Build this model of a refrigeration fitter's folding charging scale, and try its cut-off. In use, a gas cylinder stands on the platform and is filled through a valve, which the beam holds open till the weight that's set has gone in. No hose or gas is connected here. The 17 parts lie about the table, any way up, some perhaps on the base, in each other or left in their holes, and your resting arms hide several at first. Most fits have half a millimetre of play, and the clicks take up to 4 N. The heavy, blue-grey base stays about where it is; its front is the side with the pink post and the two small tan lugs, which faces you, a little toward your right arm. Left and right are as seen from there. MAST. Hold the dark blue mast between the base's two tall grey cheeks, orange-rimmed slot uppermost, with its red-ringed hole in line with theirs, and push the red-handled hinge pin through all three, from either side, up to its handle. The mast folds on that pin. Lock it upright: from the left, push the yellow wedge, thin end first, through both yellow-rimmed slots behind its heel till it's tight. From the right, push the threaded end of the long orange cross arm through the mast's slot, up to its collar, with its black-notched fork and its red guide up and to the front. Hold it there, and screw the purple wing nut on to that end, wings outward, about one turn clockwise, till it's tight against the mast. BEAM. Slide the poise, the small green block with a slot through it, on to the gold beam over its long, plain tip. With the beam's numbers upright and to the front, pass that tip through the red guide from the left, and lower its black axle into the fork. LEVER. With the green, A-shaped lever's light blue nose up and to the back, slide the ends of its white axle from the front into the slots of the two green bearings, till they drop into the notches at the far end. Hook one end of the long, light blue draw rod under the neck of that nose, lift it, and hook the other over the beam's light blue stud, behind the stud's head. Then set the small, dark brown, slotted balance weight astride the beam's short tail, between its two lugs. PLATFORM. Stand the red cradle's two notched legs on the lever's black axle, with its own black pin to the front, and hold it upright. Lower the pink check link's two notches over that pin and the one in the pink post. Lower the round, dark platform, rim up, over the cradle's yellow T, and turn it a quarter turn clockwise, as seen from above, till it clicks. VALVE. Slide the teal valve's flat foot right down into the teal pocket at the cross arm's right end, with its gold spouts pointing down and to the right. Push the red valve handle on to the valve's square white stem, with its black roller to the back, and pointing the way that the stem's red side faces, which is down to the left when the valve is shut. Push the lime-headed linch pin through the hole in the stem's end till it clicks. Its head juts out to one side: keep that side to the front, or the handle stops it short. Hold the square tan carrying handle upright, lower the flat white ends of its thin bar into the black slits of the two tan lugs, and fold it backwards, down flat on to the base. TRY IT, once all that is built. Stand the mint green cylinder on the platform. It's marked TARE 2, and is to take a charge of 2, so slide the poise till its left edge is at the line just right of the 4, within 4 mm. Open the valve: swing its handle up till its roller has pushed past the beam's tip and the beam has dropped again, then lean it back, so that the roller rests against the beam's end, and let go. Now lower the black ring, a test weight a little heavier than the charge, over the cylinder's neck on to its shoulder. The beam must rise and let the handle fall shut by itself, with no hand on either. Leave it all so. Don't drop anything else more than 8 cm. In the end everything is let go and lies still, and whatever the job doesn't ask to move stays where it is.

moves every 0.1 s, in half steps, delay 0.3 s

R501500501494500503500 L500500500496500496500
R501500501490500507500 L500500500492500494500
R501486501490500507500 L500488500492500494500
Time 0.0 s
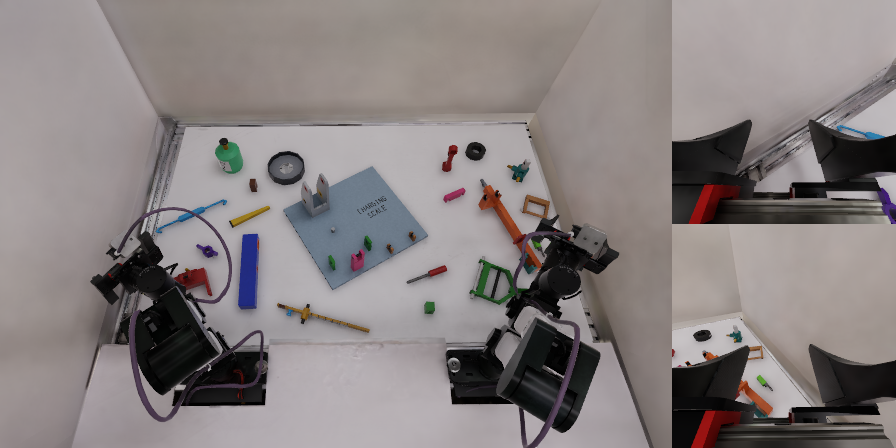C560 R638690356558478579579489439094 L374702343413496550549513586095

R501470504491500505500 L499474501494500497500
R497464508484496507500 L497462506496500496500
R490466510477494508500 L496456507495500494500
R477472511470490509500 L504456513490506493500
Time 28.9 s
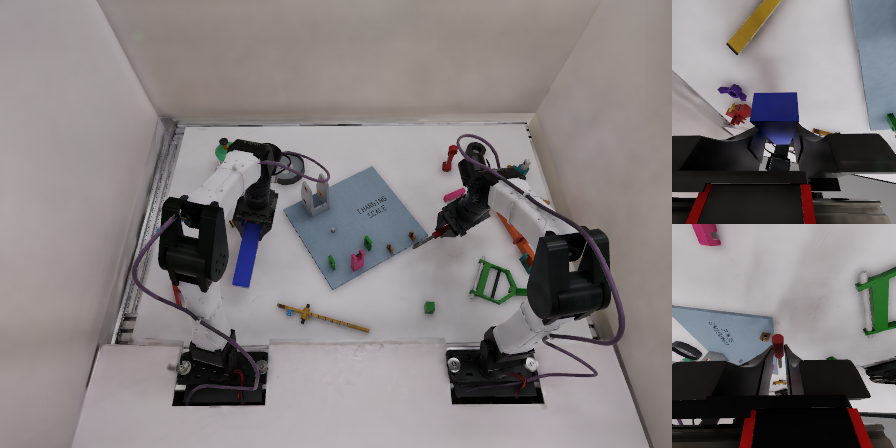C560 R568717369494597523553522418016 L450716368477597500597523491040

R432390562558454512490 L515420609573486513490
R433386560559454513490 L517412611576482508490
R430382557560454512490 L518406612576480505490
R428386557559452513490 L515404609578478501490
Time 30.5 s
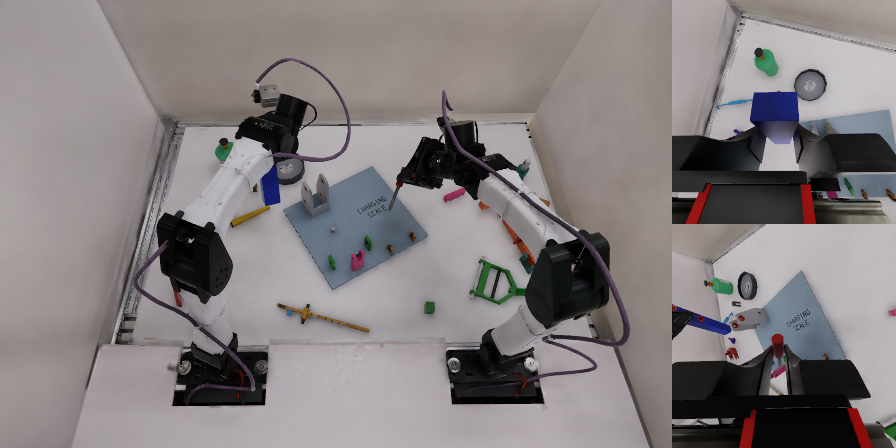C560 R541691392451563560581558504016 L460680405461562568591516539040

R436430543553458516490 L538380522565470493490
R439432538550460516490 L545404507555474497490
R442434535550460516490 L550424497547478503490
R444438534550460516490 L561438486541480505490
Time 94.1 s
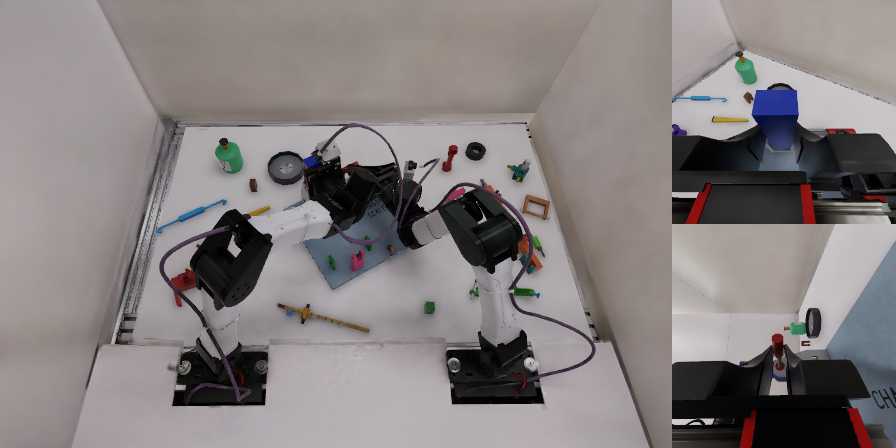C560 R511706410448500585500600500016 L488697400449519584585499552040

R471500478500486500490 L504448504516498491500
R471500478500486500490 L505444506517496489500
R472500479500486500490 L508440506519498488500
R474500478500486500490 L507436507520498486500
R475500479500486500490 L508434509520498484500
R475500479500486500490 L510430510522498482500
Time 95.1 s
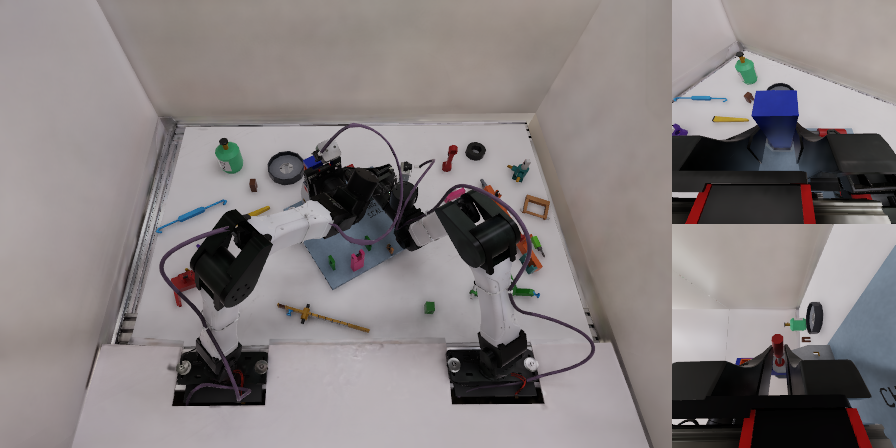C560 R507706407444500583500600500016 L488696399449518584585499552040

L515414513528498477500
L515414513528498477500
L515414513528498477500
L514414515528498477500
L515414513528498477500
L515416513528498477500
L514418515528498477500
L514418515528498477500
L512420513528496477500
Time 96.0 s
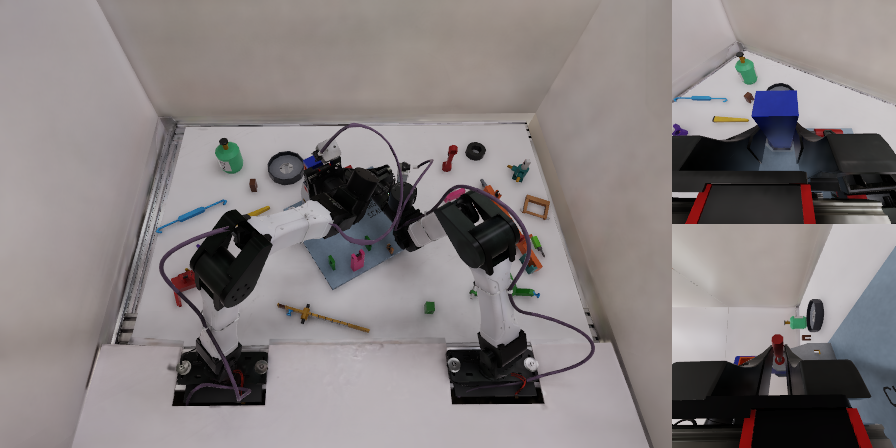C560 R507706407444500583500600500016 L488696399449519584586499552040

L512422513528496477500
R504502502 L512426513528496477500
R504502502 L512444513525496480500
R506500503 L512462513522496479500
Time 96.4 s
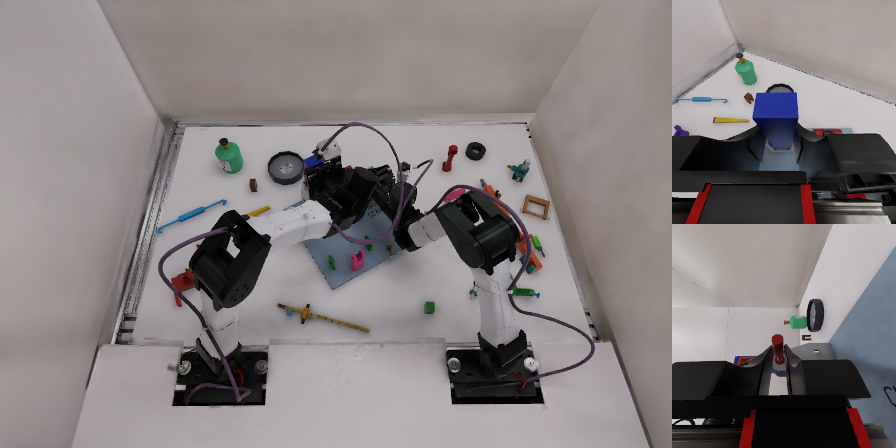C560 R507706407444500583500600500016 L488695399450518585586500551040

R506500503 L514470515520496481500
R506500503 L512470513520496481500
R506500503 L510500510509500489490
R506500503 L508532506499502496490
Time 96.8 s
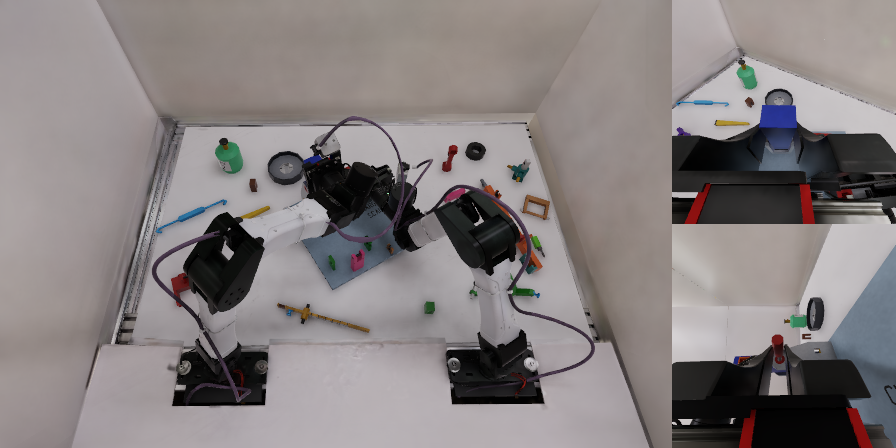C560 R507706407443500582500600500016 L488690399450517585586497551040

R506500503 L508534506
R507500504 L504548504494502500490
R506500503 L501562501487504504490
R506500503 L499576499484504507490
R506500503 L494588497480504511490
R507500504 L494574500486502508518
R506500503 L496560501489500505518
R506500503 L496564490486500508515
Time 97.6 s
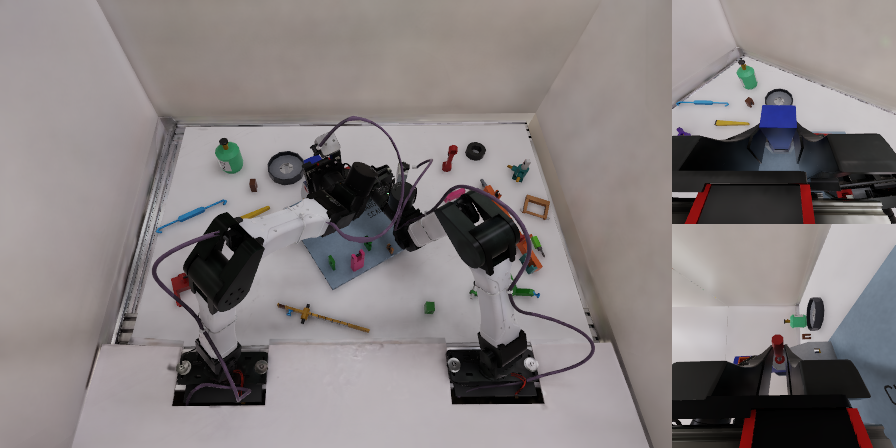C560 R507706407443500582500600500016 L488690399450517585586497551040

R507500504 L492608469467504523500
R507500504 L495646469454510533500
R507500504 L497672473445514541500
R507500504 L485686478438514551500
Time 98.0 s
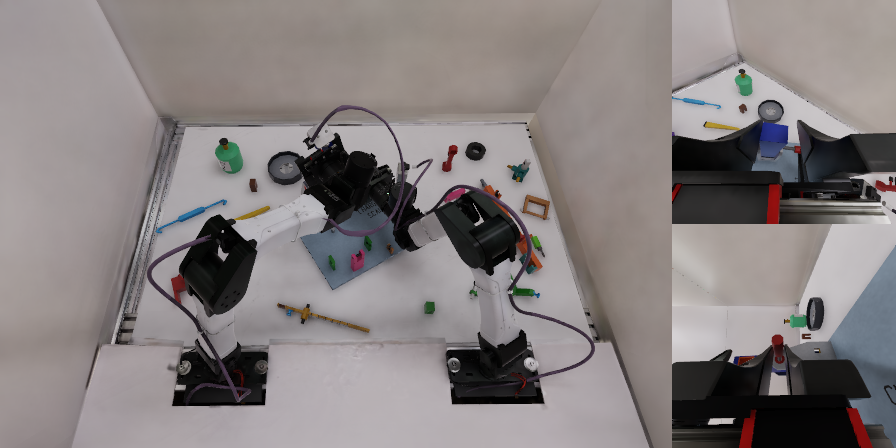C560 R507706407443500582500600500016 L488676400446509584580474554058

R507502504 L475690479436512555500
R507500504 L474690481435512556500
R507500504 L474690481435512556500
R507500504 L475690479435512556500
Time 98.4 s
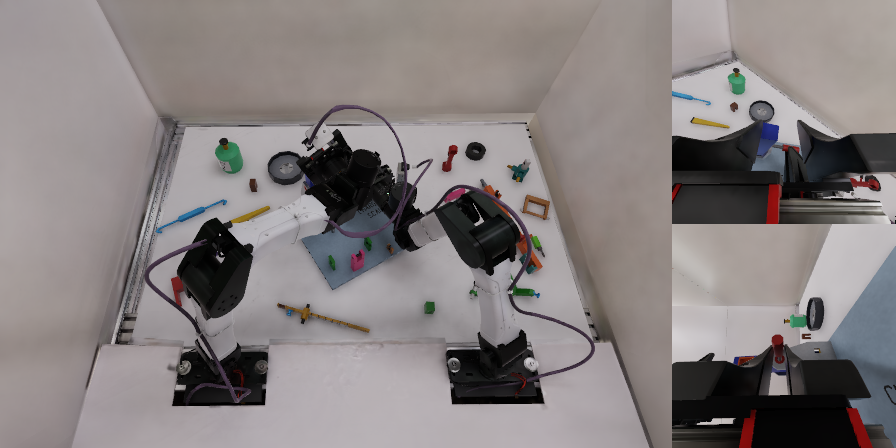C560 R507706407443500582500600500016 L491673400448508585578466552058

R507500504 L479682478438512553500
R507500504 L478674477442512552500
R507500504 L478670477440512551500
R507502504 L478670477440512551500
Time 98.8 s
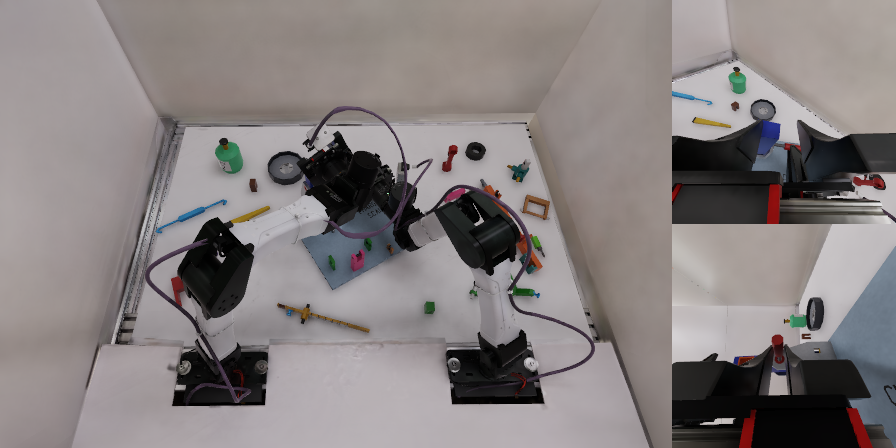C560 R507706407443500582500600500016 L491675400448509585579468552057

R507500504 L478670477439512552500
R507500504 L478670477439512552500
R507502504 L500500500500500500500
R507502504
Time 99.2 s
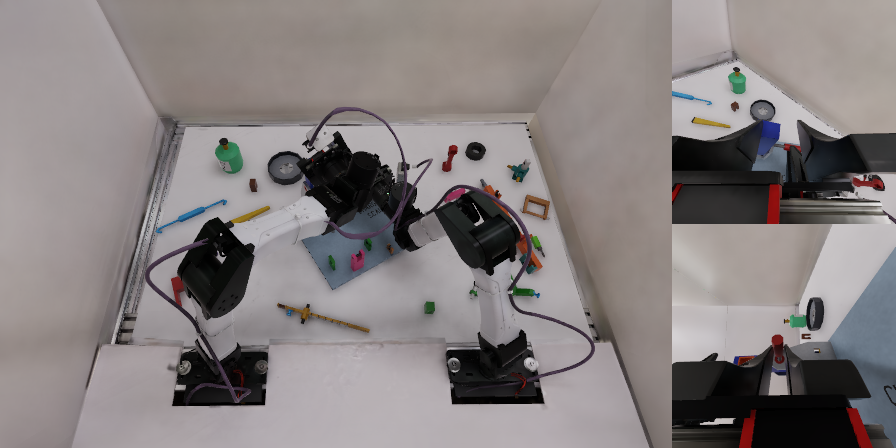C560 R507706407443500582501600500016 L491675400448508585579467552057

R507502504 L500506500
R507500504 L496516496491500508500
R507502504 L495524494487500512500
R507502504 L493528493485500514500
R507502504 L490532493485500517500
R507500504 L490534493484502518500
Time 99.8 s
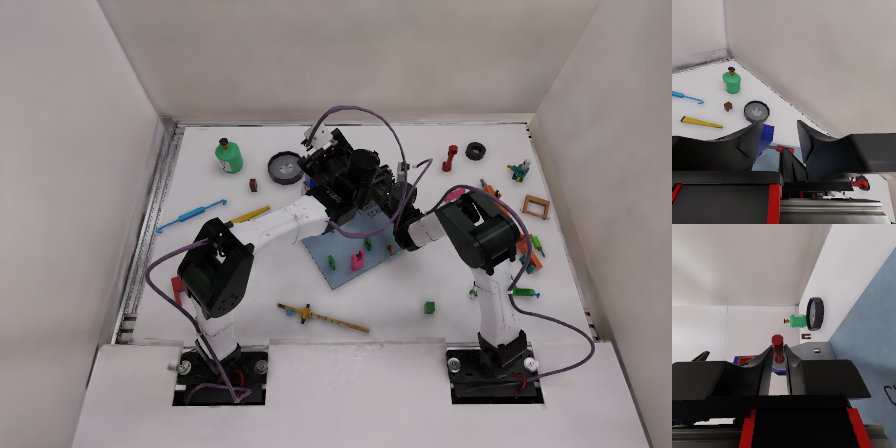C560 R507706407443500582501600500016 L492672401448507585577460550057

R507500504 L492534491484502518500
R503502503 L492534491484502518500
R497502500 L492532491485500517500
R493502498 L493528493488500514500
R489502497 L496518496491500508500
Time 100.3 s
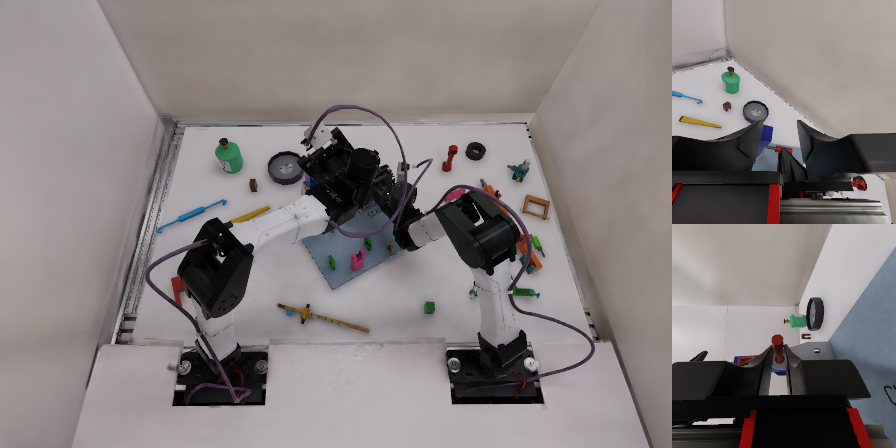C560 R507706407443500582501600500016 L492672401448507585577460550057

R486502494 L499510499494500505500
R482500492 L500506500
R479500489 L500506500
R475502488 L500506500
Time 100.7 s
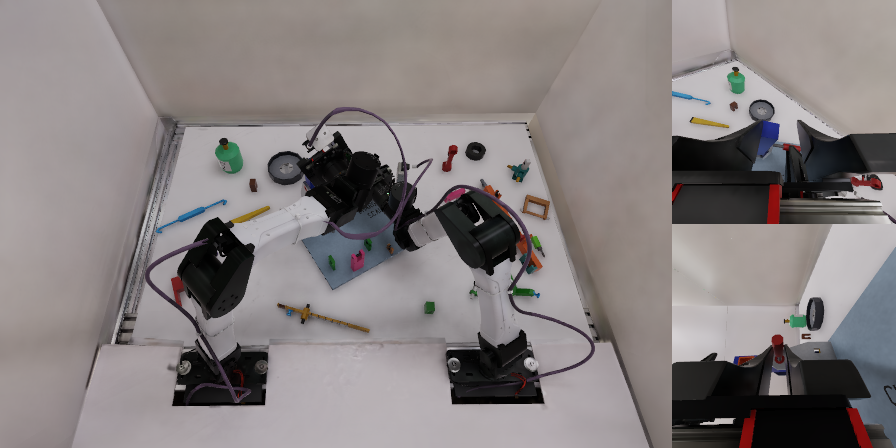C560 R507706407443500582501600500016 L491675400448508585579466551057

R471502486 L500506500
R468500483 L500504500
R464502482 L501504501
R500500500500500500490 L501504501
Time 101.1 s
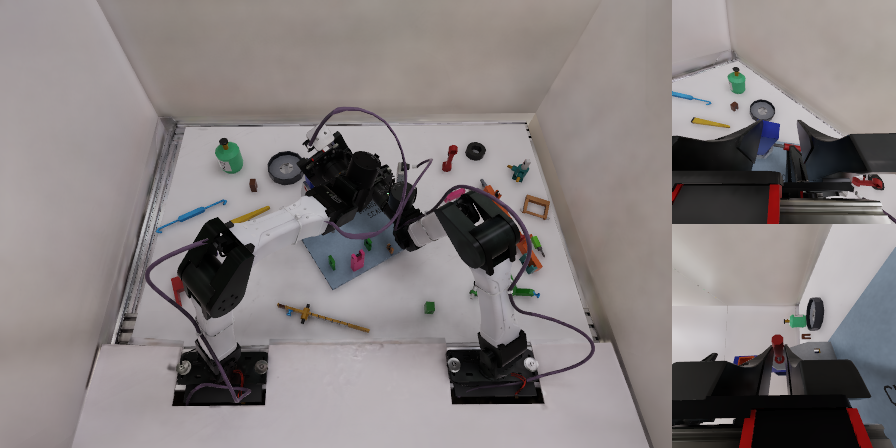C560 R507706407443500582501600500016 L491675400448509585579467552057

R500500500 L501504501
L501504501
L501504501
L504496493500500500460
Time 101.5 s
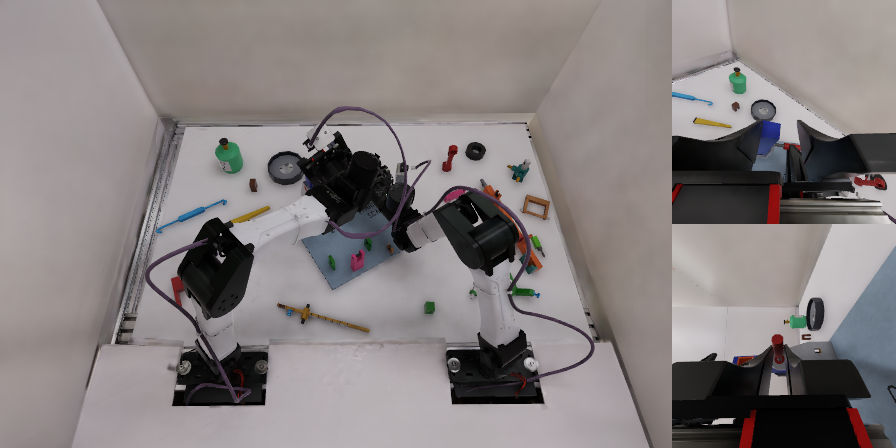C560 R506706407444500583501600500016 L491675399448509585579469552057

L506488486500498500460
R500500500500498500519 L512482481501500499460
R500500500500500500519 L516470476506498495480
R506496495501498501518 L521468469509498492486
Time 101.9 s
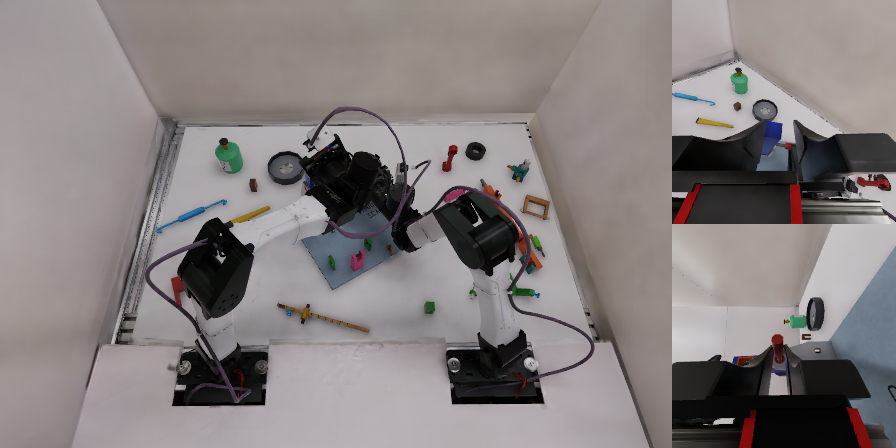C560 R506706407444500583501600500016 L490676399447509584580471553033

R531490507503512503500 L524464467510498490500
R558492514503520503500 L519466468510496490500
R566492515503522503500 L514466471510496490500
R562494522503524503500 L509466480512496492500
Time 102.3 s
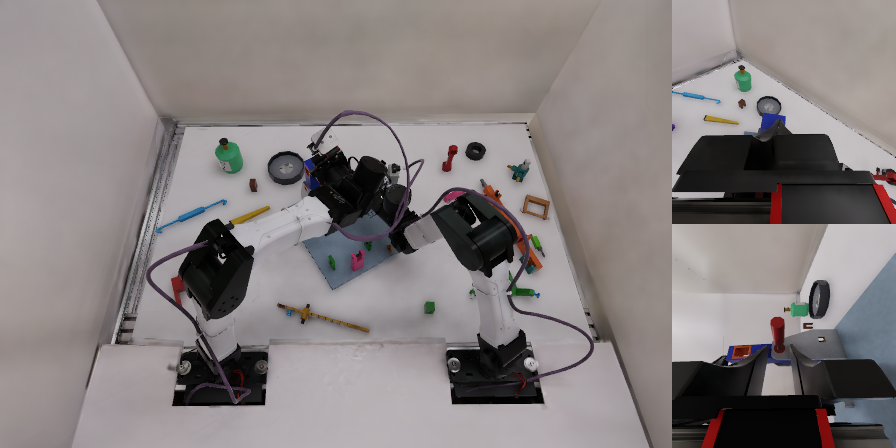C560 R501705401436500576500600501034 L492677396448511585581475553000

R560498526501526501500 L507472487512496492500
R563504532500528500500 L507470493512496492500
R566508532497528500500 L509468495513496490500
R566508532499528501500 L511464495513496490500
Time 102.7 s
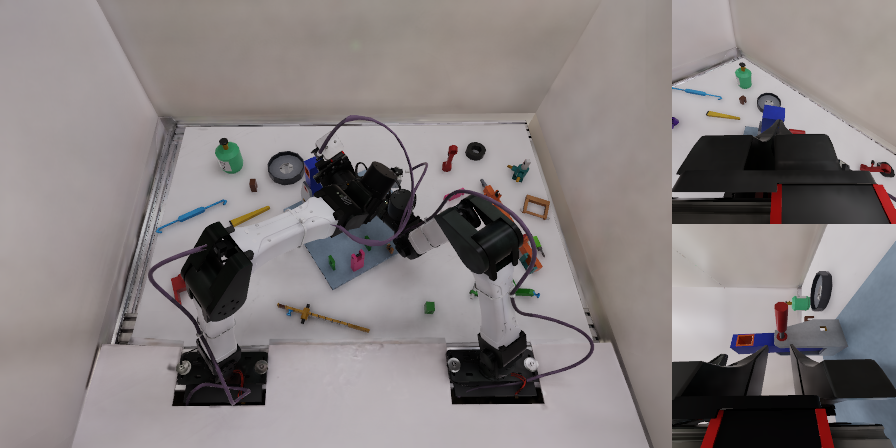C560 R502704396433499575500600502034 L494676392448512585581475553000

R565506534499528501500 L513466496513498490500
R564506533499528501500 L514466498513498490500
R564506533497528500500 L514470498512498492500
R560504537500528500500 L513470499513496490500
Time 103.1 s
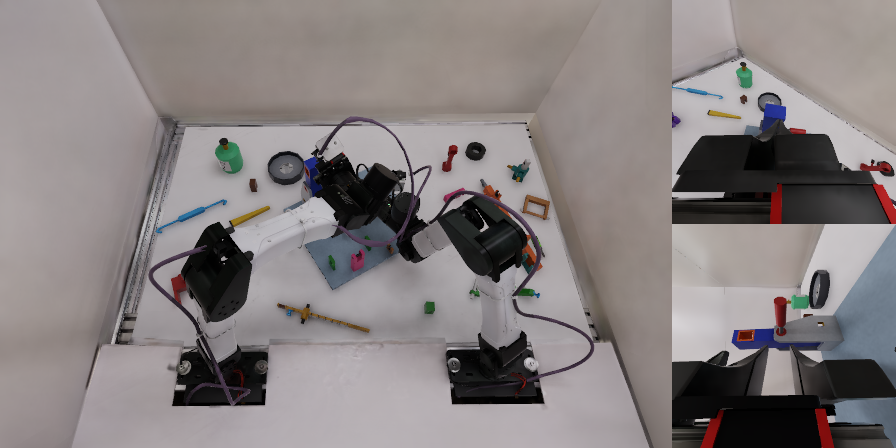C560 R505705394434500575500600501034 L495675391448512585581475553000

R555502541500526500500 L510470499513496490500
R552504544500526500500 L508472500512496492500
R550506544500526500500 L507476502512496492500
R550506544499528501500 L507474502512498492500
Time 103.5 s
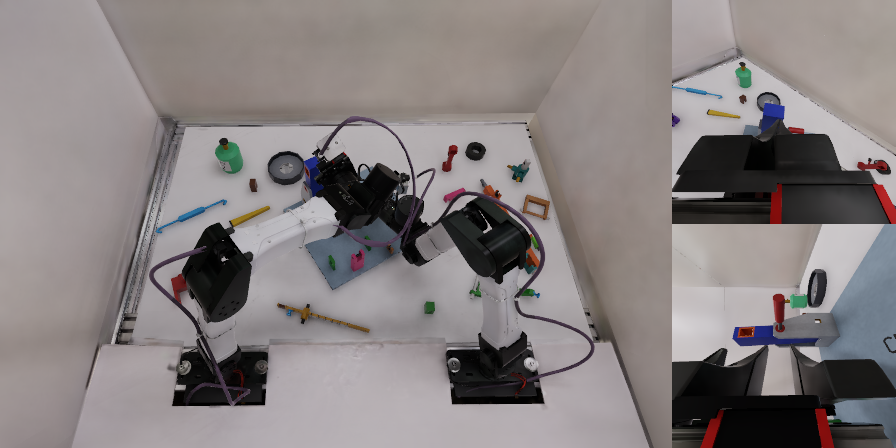C560 R506705393434500575501600500034 L495675390448512585581474553000

R550506544499528501500 L507478502510498493500
R546508540499526501500 L507482502509498495500
R536508532497522500500 L503488500506498497500
R521508522497516500500 L501490501
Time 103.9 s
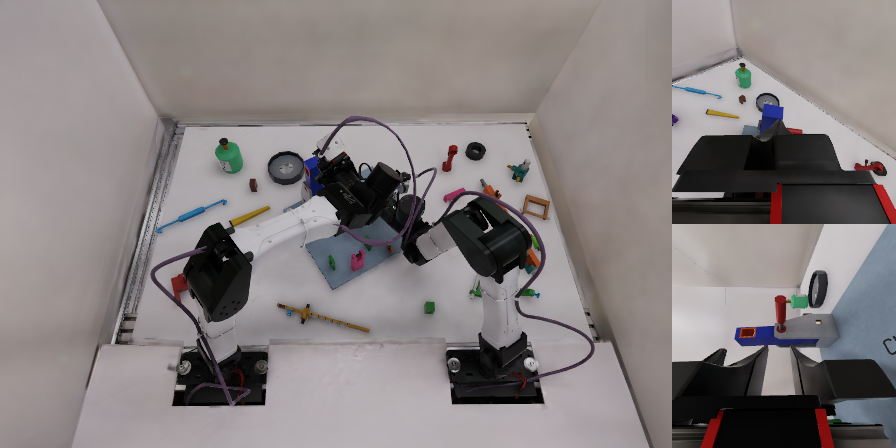C560 R508705394435499576500600501034 L496673390448511585580471553000

R510508513497510500500 L501494501
R505508509497506500500
R501508504
R499508501
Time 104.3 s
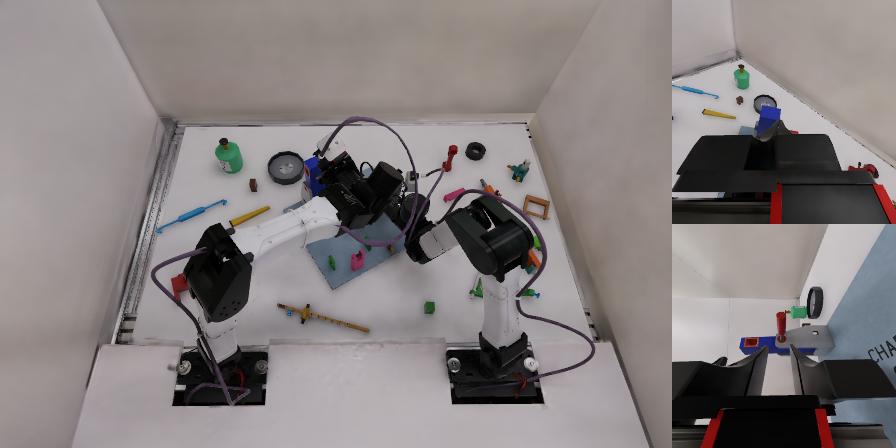C560 R512705397441499580500600501034 L496672390447509584579468553000

R497508500
R497508497
R496508498
R496508498
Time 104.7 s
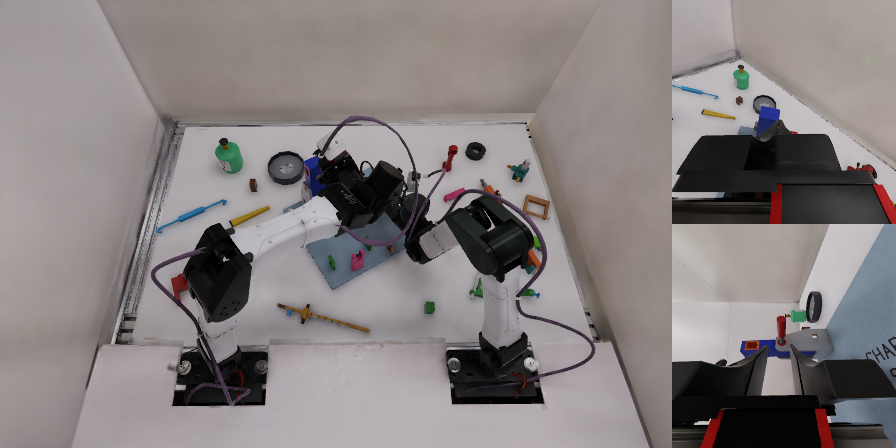C560 R513705398443499582500600501034 L496671390447509584579468553000

R496506498
R497508497
R497506497
R499506499
R499506499
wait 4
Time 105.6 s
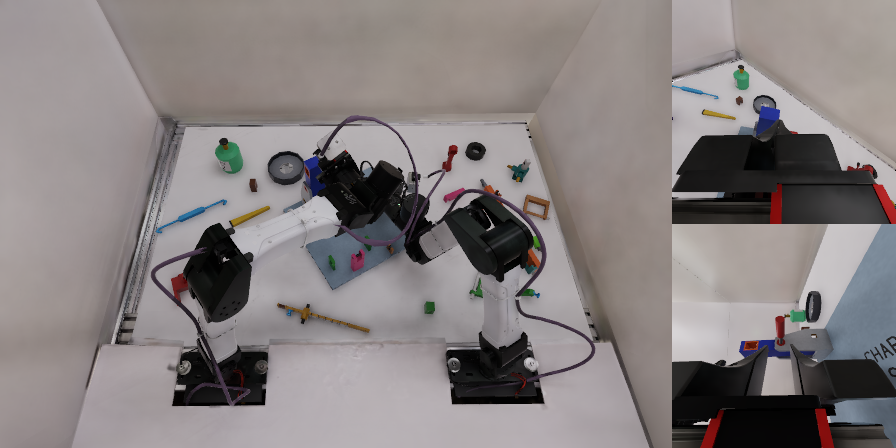C560 R513705398443500582500600501034 L496671390447509584579468553000

hold
R498526510495492486472
R498550521488484473472
R503552538497476462481
R511544553510470455500
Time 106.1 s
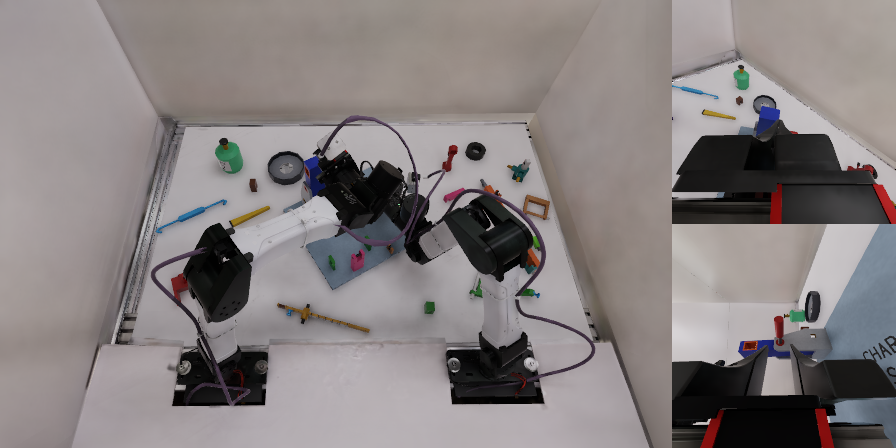C560 R512706398442500582501600500026 L496671390447509584579468553000

R511528547524466455500
R506518538531462457500
R498510524535458461500
R494502520539454463500
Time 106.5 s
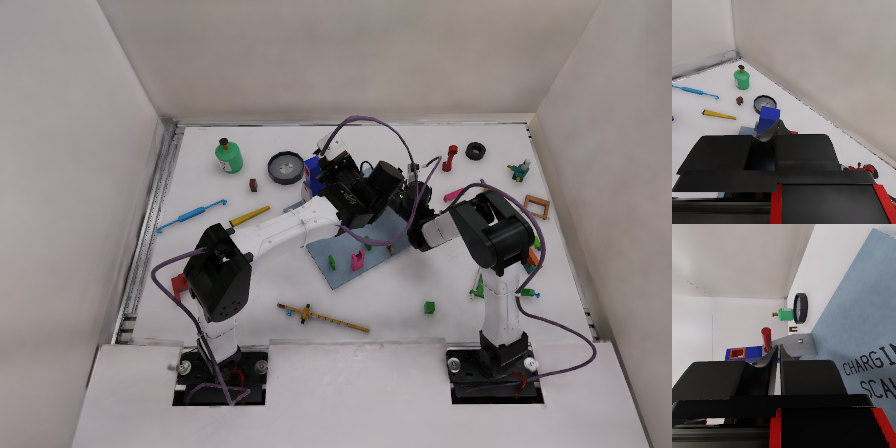C560 R514711405437509577514599500002 L496671390447509584579469553000

R494498514542454469500
R495498513543454470500
R496498507543454476500
R493496504542454477500
